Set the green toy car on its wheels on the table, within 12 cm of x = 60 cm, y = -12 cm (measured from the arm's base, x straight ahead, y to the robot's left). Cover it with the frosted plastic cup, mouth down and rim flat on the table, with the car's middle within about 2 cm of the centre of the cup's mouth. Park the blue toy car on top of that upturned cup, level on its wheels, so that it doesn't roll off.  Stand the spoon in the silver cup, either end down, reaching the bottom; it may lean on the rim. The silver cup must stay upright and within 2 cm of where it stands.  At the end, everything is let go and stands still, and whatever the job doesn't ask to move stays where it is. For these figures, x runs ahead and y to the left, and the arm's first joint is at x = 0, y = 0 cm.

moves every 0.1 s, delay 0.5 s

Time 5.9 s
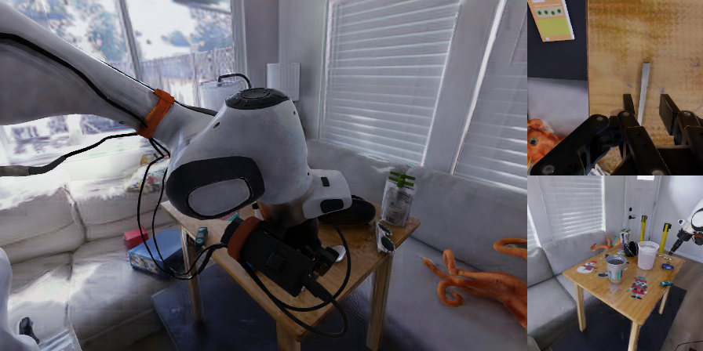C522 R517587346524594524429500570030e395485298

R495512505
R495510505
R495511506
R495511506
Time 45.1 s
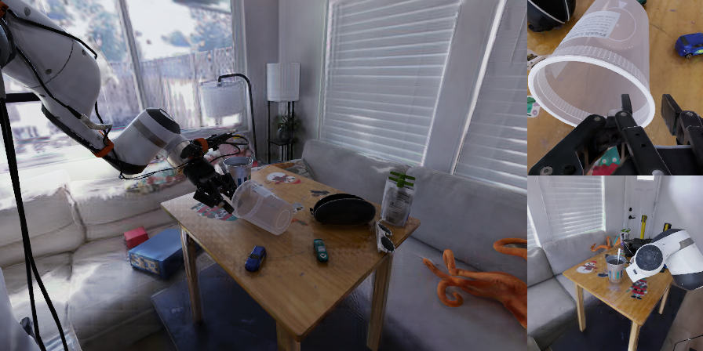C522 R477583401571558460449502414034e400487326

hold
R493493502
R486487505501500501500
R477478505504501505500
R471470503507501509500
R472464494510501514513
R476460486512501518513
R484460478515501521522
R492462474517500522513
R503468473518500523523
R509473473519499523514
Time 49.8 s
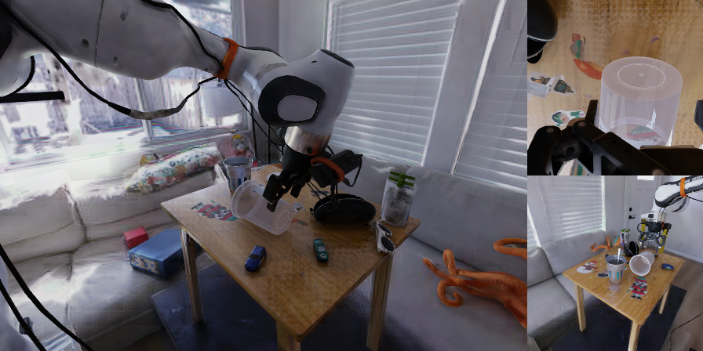C522 R507576391475594523433500426088e418489322

R498508500
R498516499
R497524499500501500500
R498529499
R500527500
R501522500
R501515500
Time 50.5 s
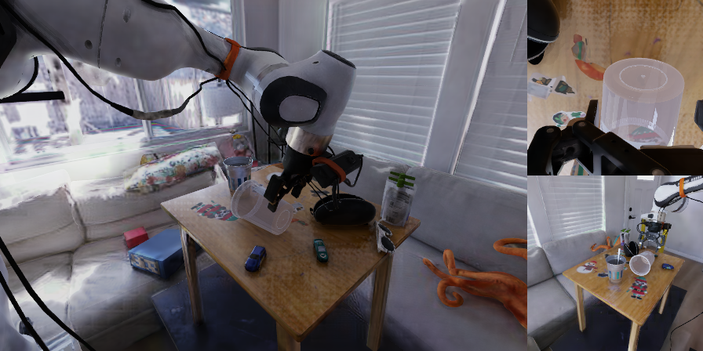C522 R507576391474594523433500426088e419490323

R501509500
R501505501501501497460
R501504501501501497460
R501504501501501497460
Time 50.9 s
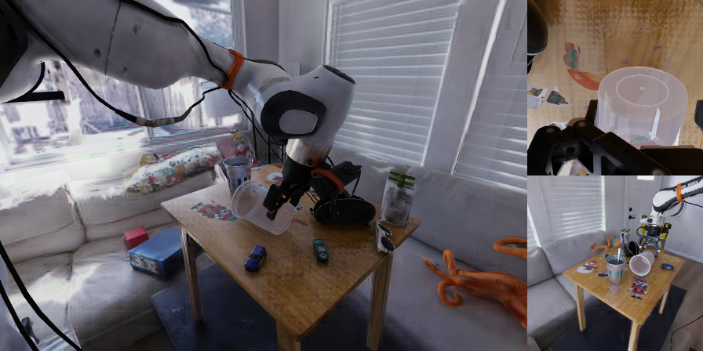C522 R506582391473594522433498426088e420490324

R499505500501501498460
R498504500500501499460
R498504500500500499460
R498504500
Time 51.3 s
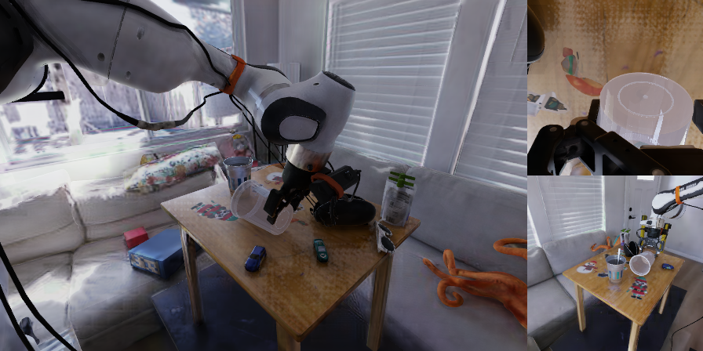C522 R507584391473594522433498426084e421490324

R498504500
R498504500
R498504500
R498496499497501499490
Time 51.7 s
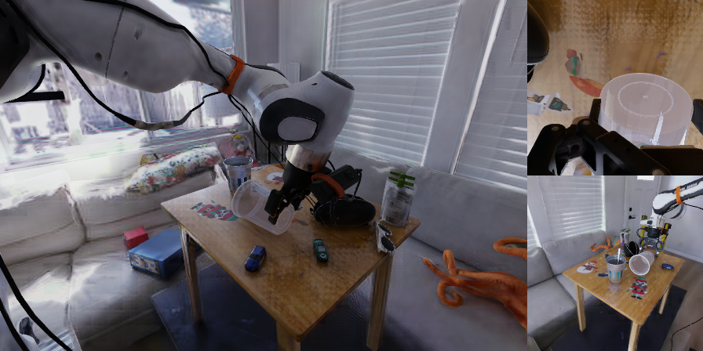C522 R507584391474594523432500427083e420490324

R498487499495501497490
R498475496490503494490
R498462493485505491490
R499452489480507489490
R499445486478508487490
R499445481476509487490
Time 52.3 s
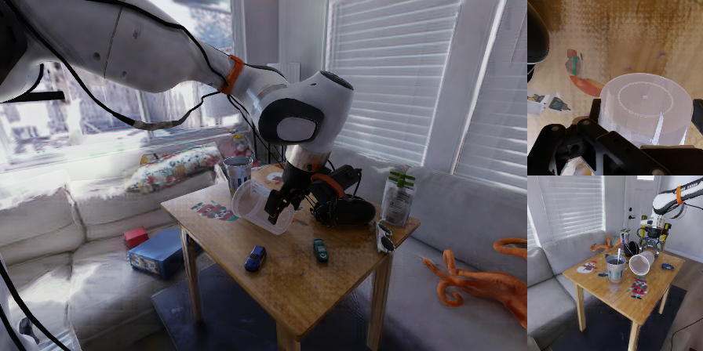C522 R507584391475594523432500427083e419490323

R500447477475509487490
R502451474474510487490
R504454472474510487490
R507457472474511487490
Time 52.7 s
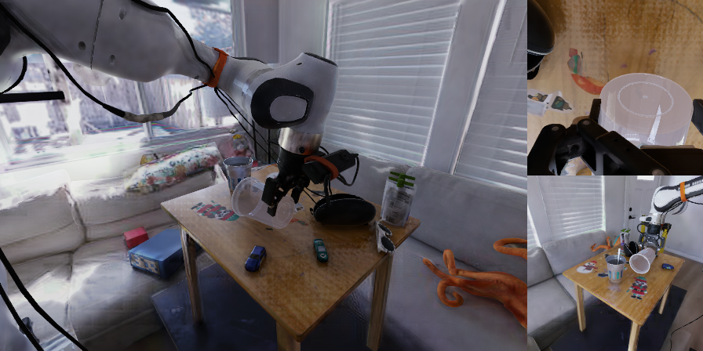C522 R507577390484598512430498428083e416488322

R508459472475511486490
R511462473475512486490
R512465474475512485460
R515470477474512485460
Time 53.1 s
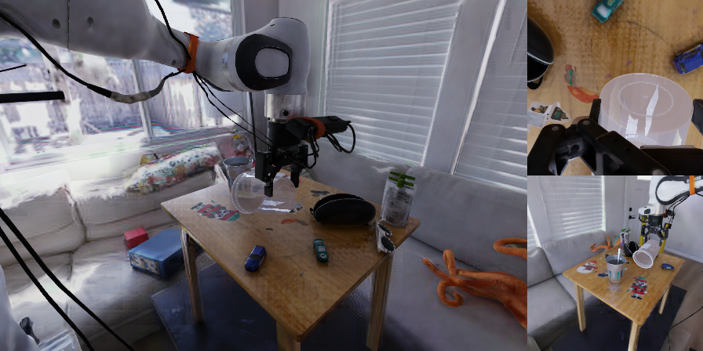C522 R507564385498600491426493433083e412487320

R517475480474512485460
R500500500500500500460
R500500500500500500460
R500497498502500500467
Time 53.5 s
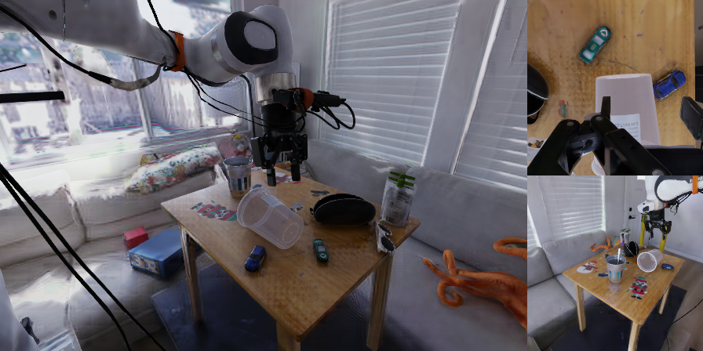C522 R508555378509595469421489440063e411487321

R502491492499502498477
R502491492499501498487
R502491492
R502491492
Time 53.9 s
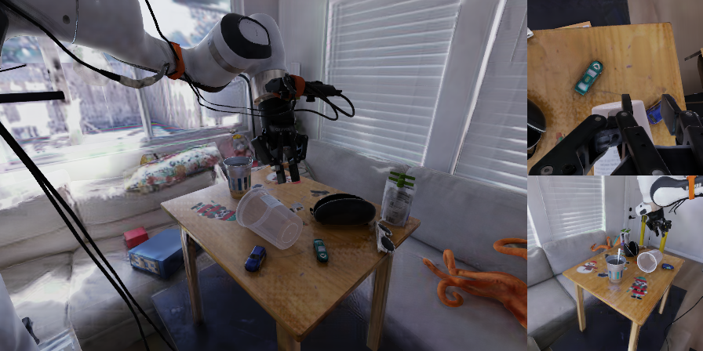C522 R510553375516588456418487444028e411488324

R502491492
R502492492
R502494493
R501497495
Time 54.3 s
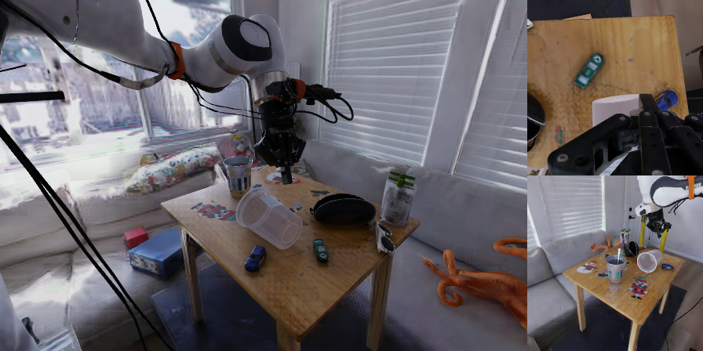C522 R509553376515589457418486444000e411488324

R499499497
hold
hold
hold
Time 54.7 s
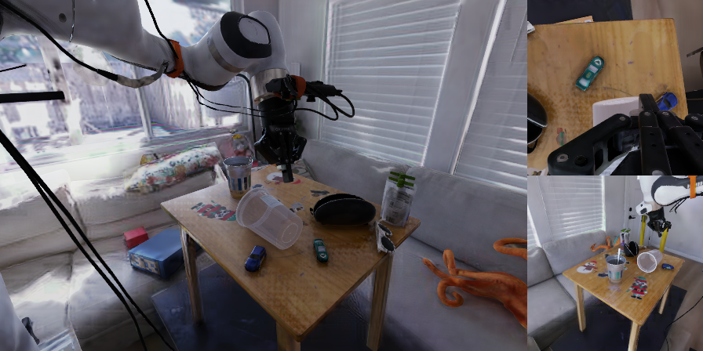C522 R510552375516589457418488444000e411487323

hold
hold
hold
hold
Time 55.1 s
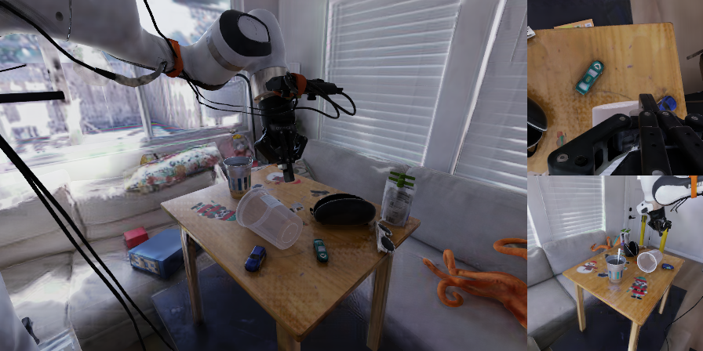C522 R510551374516589456418488444000e411487323

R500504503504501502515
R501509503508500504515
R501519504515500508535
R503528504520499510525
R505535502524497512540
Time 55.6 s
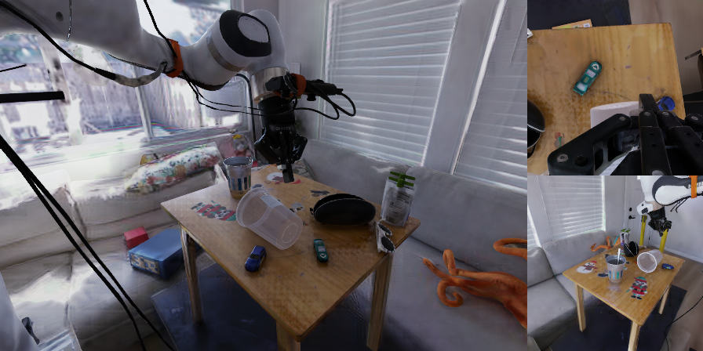C522 R510551373516588456418487444000e411487323

R505536501525497511539
R503527501520497508530
R502524502520497508540
R501521504521497508535
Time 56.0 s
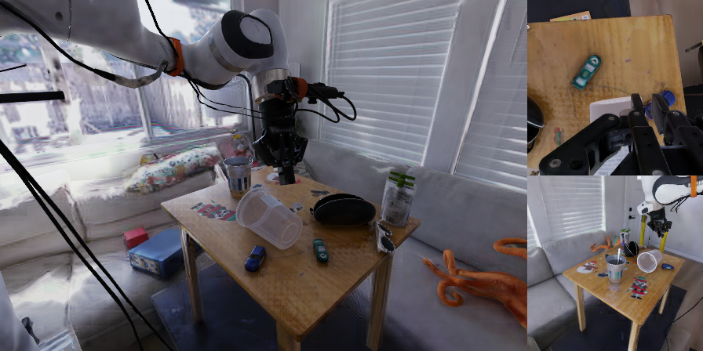C522 R509554374512591461418487445019e411487322

R502517505519497507526
R503515503521498507518
R503513503521498507509
R503510504519498506500
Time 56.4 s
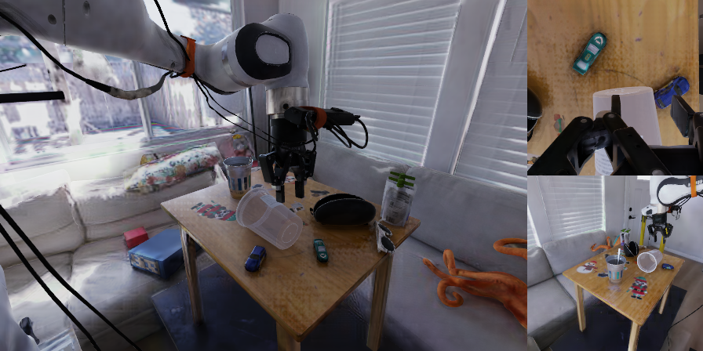C522 R511563373501598478420488442056e412487319

R504509503519498506500
R504508504520498506500
R505507505518498505500
R506508504517499504500
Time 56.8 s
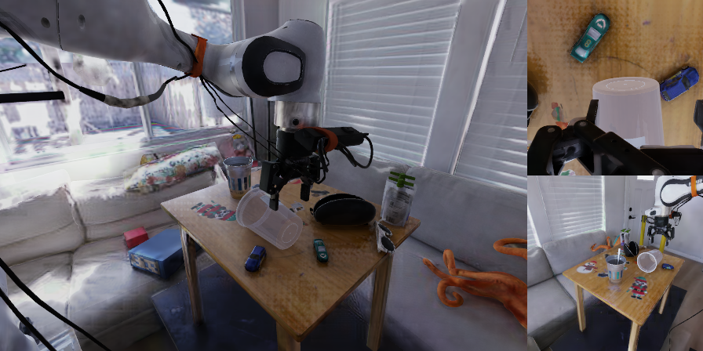C522 R510568373492600494421490439088e412487317

R507509504516499504500
R508508505513499503500
R509507504509499501500
R510505504506500500500
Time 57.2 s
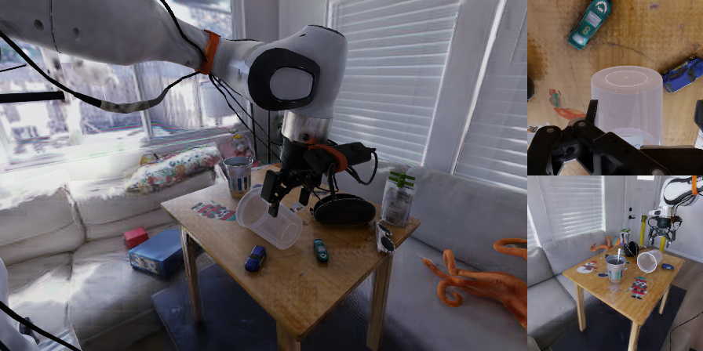C522 R509571373483598509423493437088e413487316

R509503505505500499500
R509502505505500499500
R509502504505500499500
R509502502503500499500
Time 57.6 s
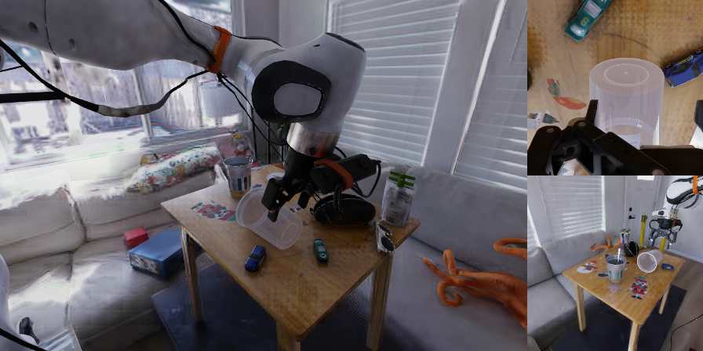C522 R508573373478595520424496435088e413487315

R507502501
R505501501
R503499502
R502498501
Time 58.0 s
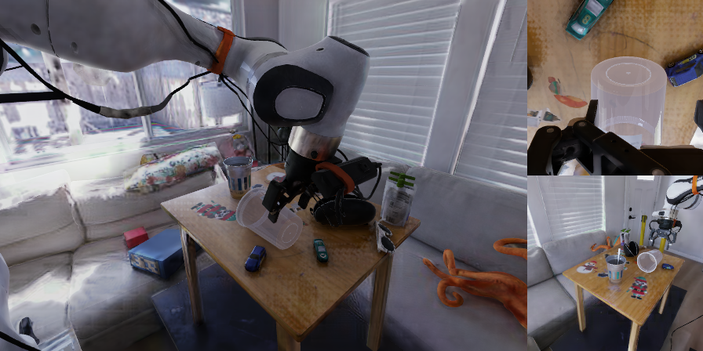C522 R508573374477595523424497435088e414487315

R501498501
R501498501
hold
hold
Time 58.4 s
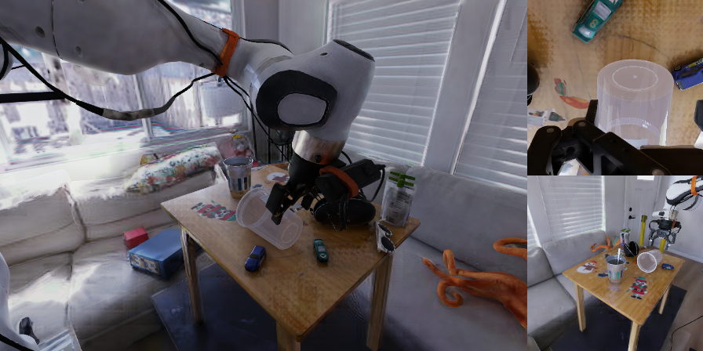C522 R510574374478594525424499435088e415487316

hold
hold
hold
hold
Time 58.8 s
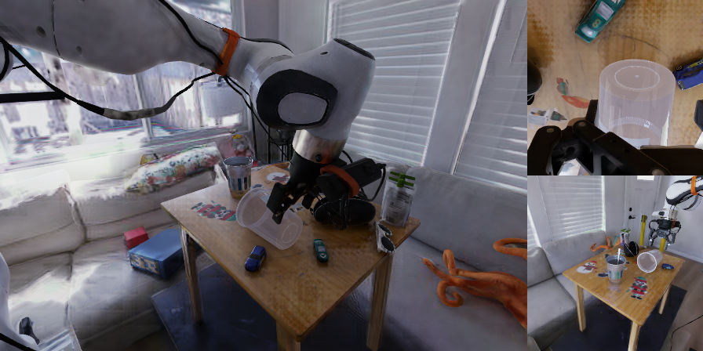C522 R511574374478594525424500435088e415487316

hold
R497507501
R496515503501500500500
R495521504
R495524505
R495523505501499500500
R496519504
R497515503
R498513503
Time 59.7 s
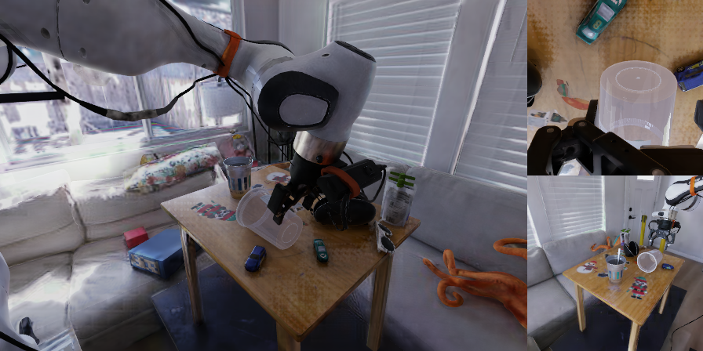C522 R511575375478594525424499435088e416488317

R498513503
R498512502
R498511502
R498511502
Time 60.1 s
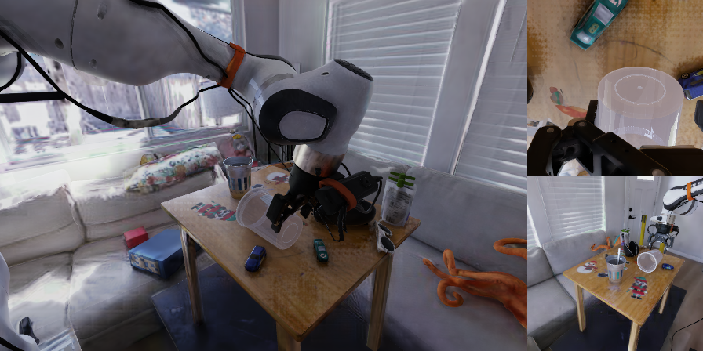C522 R510581375476594524424497435088e417488318

R498508502
R498506502
R498505502502500498460
R498504502502500498460
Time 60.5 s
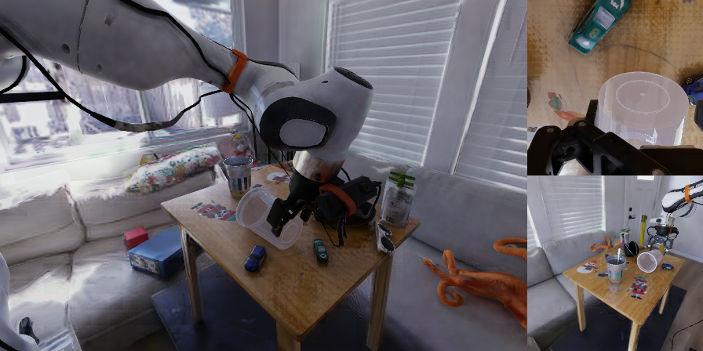C522 R510583376476594524424497435088e418488319

R497504502502500498460
R497502501501500498460e494498496
R497501500501500498460
R496501500501500498460
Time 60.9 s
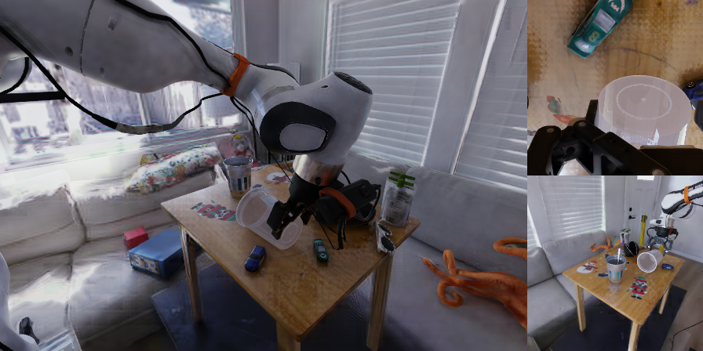C522 R510585376476594524424497435087e418489319

R496501500
R496501500
R496501500
R496501500
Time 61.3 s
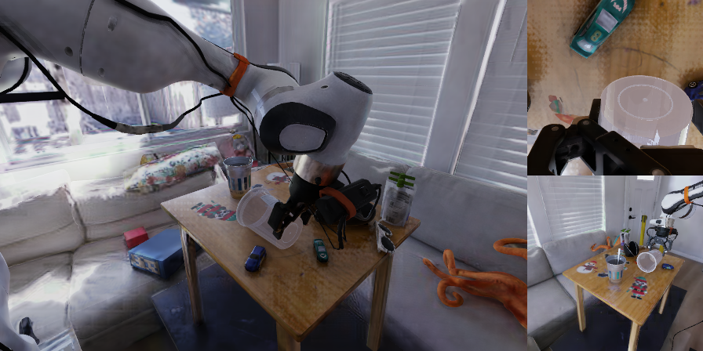C522 R510585376476594525424498435084e418488319

R495501500
R495501499
R496501500
R497501499
R497501499
R498501499
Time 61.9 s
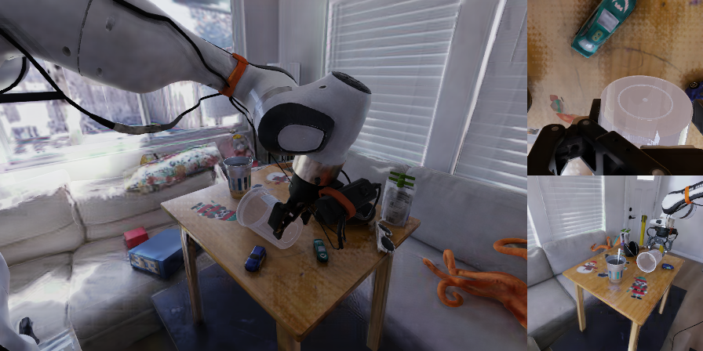C522 R510585376477594525424499435083e417488318

R498501499
R499501499
R499494499498500500490
R499486499
